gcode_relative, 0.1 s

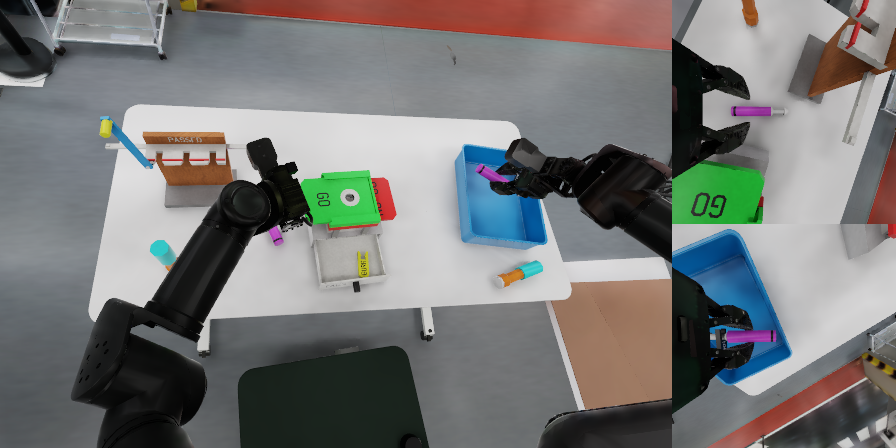R 569 -437 105, 51 2 -86, 72 -56 41, 24. L 519 157 64, 25 8 -97, 29 -96 0, 47. Camera 176 188 850, 37 -21 -91, -16 -97 16

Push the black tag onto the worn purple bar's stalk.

T1 G91 G1 X1.3 Y-5.6 Z-6.0 A-1.8 B-0.7 C1.6 S0.0
T2 G91 G1 X-0.4 Y0.0 Z-0.7 A0.0 B0.0 C0.0 S47.9
